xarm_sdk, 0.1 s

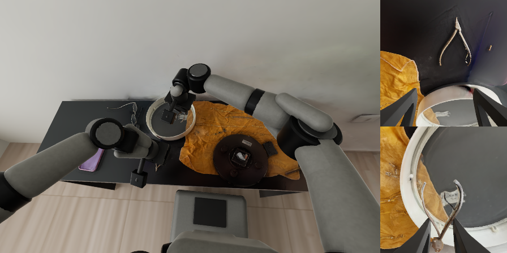R 499 146 80, 0 -1 -100, 34 94 -1, 24. L 308 209 95, 17 -3 -99, 22 98 0, 60. Base. Camera 158 42 631, 44 11 -89, 10 -99 -7
right.set_servo_cartesian([499.3, 145.8, 79.9, -179.5, 0.1, 160.0])
right.set_gripper_position(226)
left.set_servo_cartesian([308.1, 208.8, 95.3, 179.8, 9.9, 167.5])
left.set_gripper_position(567)
base.move(0.0, 0.0, 0.0)

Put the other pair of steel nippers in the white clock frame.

right.set_servo_cartesian([497.3, 152.8, 47.2, -179.3, -0.2, 160.2])
right.set_gripper_position(0)
left.set_servo_cartesian([300.8, 232.1, 69.3, 179.6, 8.2, 168.4])
left.set_gripper_position(564)
